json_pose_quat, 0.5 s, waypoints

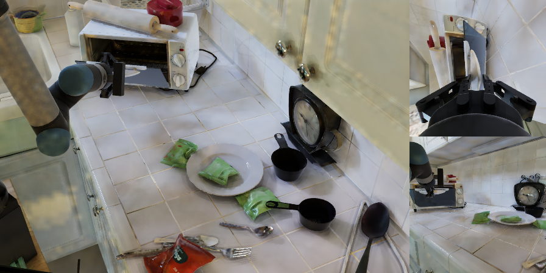R 513 29 145, 77 43 -47, -41 -22 -88, 30. Camera -287 -983 903, 60 50 -62, 63 -78 -1
{"arm": {"position": [0.513, 0.029, 0.145], "rotation": [0.445, -0.736, 0.438, -0.262], "gripper": 0.030}}

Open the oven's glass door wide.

{"arm": {"position": [0.491, 0.018, 0.118], "rotation": [0.441, -0.738, 0.439, -0.260]}}
